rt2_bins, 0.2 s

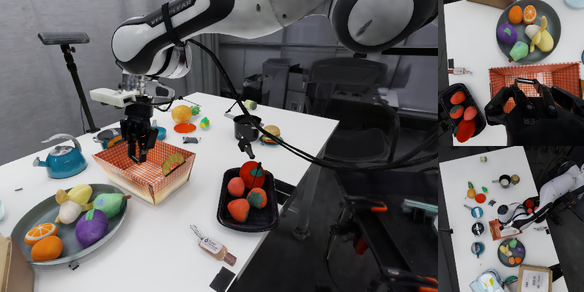R 789 -116 122, 11 27 -96, 87 -50 -4, 46. Camera 487 398 459, 12 -86 -49, -99 -13 -2

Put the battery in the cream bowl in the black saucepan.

0 114 104 141 123 127 131 238
